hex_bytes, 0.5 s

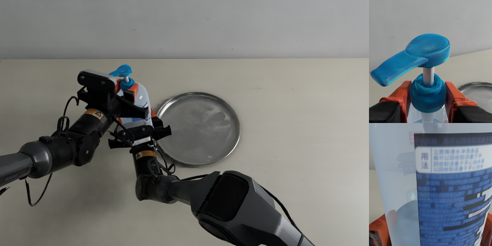R -135 653 439, -26 11 96, 97 -1 26, 80. L -139 523 440, 31 29 91, 95 1 -33, 36. Camera 727, 0 84 54, 100 0 0

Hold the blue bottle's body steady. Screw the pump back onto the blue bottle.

8017FF805BED7FA7A29A88017F781058A7FC8B9FFF
